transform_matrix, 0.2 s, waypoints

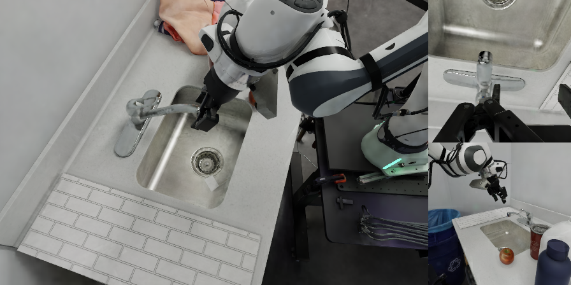R 593 89 210, 44 0 -90, 5 100 2, 68. Camera 530 432 747, 3 -45 -89, -100 -7 0
matrix: -0.897 0.051 0.440 0.593 0.056 0.998 -0.001 0.089 -0.439 0.024 -0.898 0.210; gripper: 0.068

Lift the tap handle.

matrix: -0.866 0.129 0.484 0.643 0.106 0.992 -0.074 0.055 -0.489 -0.013 -0.872 0.203
